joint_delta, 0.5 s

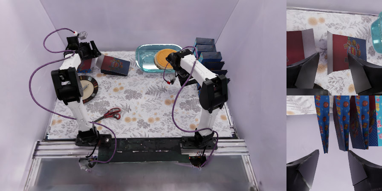R joints 24 108 94 -83 36 -68, 341 -291 187, 15 -60 -79, 99 11 10, 63. L joints 13 112 87 -11 28 -6, 529 349 159, 80 -28 -53, -9 -93 36, 66. Camera -220 27 942, 49 0 -87, 2 -100 1

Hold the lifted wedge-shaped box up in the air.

R431490634473265441507 L500500500500500500499
